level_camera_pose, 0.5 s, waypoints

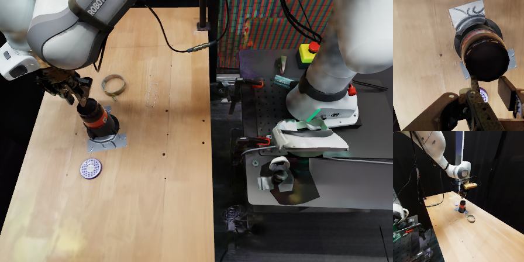R -328 566 369, -3 100 -3, 99 3 -10, 30. Camera 747, -1 90 44, 100 1 0
R418642342497600497599503490030

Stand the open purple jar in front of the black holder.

R420645346500600501599500490085
